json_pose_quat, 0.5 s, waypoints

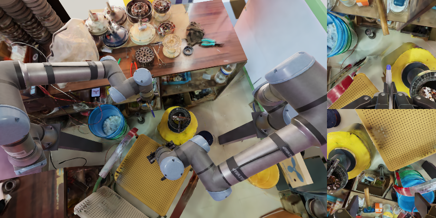R -112 -6 101, 30 16 -94, -49 87 0, 87. L 169 44 62, 0 0 -100, 29 -96 0, 7. Camera -178 -29 962, 31 -1 -95, -6 -100 0
{"right": {"position": [-0.112, -0.006, 0.101], "rotation": [0.167, -0.247, 0.954, 0.042], "gripper": 0.087}, "left": {"position": [0.169, 0.044, 0.062], "rotation": [0.002, -0.990, -0.144, 0.000], "gripper": 0.007}}

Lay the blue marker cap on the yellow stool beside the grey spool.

{"left": {"position": [-0.031, 0.041, 0.063], "rotation": [0.003, -0.968, -0.252, 0.000], "gripper": 0.000}}
